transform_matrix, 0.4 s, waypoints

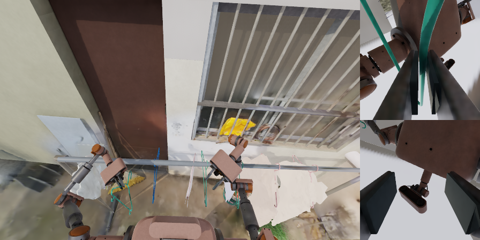R 241 -169 1766, -69 70 -16, -64 -70 -33, 47. L 272 297 1612, -76 -64 8, 63 -71 31, 7. Camera -49 -1 2470, 71 -2 -71, 1 -100 4
right matrix: 0.338 -0.636 -0.694 0.241 0.128 -0.699 0.703 -0.169 -0.932 -0.326 -0.155 1.766; gripper: 0.047
left matrix: 0.142 0.630 -0.763 0.272 -0.293 -0.710 -0.641 0.297 -0.945 0.315 0.084 1.612; gripper: 0.007

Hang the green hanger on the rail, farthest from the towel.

right matrix: 0.405 -0.651 -0.642 0.255 0.170 -0.637 0.752 -0.164 -0.898 -0.414 -0.148 1.746; gripper: 0.046
left matrix: 0.141 0.630 -0.763 0.271 -0.294 -0.710 -0.640 0.299 -0.945 0.315 0.086 1.612; gripper: 0.000
